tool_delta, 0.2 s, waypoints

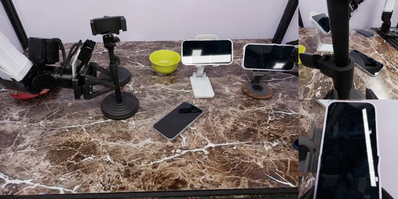R 409 320 541, -60 42 68, 4 -83 55, 76. L -107 340 457, 99 13 -1, 0 -5 -100, 44. Camera 435, -1 66 75, 100 1 0

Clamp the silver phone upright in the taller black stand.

R500487503501498498485 L507492505503501501499
